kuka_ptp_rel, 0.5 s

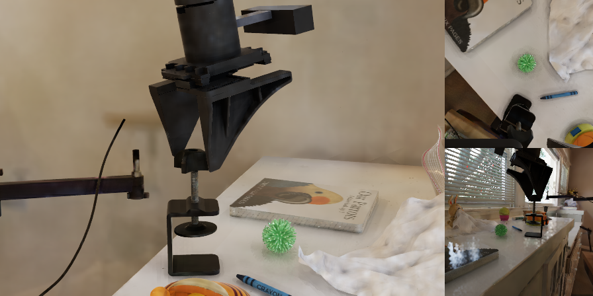R joints 14 118 113 -74 -5 -19, 389 97 129, 17 13 -98, 55 -84 -2, 73. Camera 421 -465 253, 0 98 -21, 100 0 0

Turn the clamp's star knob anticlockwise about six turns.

PTP_REL {A1 0.07, A2 0.02, A3 0.08, A4 -3.17, A5 11.64, A6 57.81}
GRIP(72.2)
